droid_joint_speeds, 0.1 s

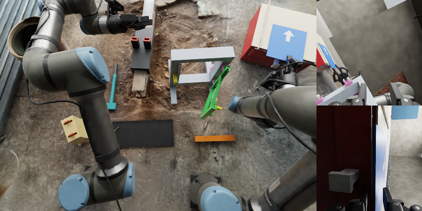R joints -110 -135 -119 62 93 -91, 613 -595 132, 94 -26 -20, 19 -5 98, 25. L joints -75 -148 -46 -201 25 -212, 673 48 281, -7 -96 26, -42 27 87, 36. Camera 159 -57 831, 27 6 -96, 8 -100 -4

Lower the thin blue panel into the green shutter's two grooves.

[0.00, 0.01, -0.01, 0.01, 0.00, -0.01, 0.74, 0.00, 0.00, 0.00, 0.00, 0.00, 0.00, 0.59]
